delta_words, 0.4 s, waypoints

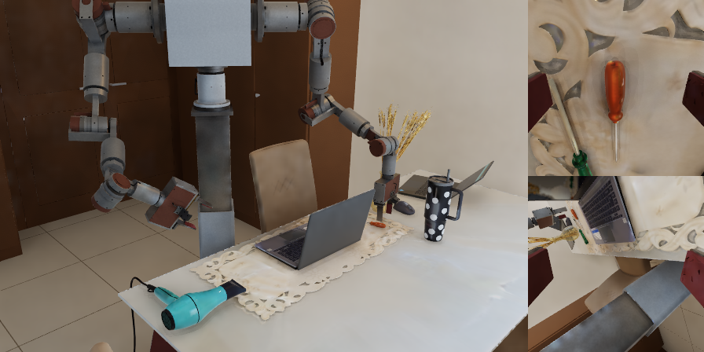R -205 645 1398, 68 56 48, -61 79 -7, 84. L 490 813 1776, 0 100 -1, -60 -1 -80, 83. Base. Camera 882, 0 34 94, 100 0 0

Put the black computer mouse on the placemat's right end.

R right 0 open 1 L left 1 away 3 tipaway 0 open 1 B500500500
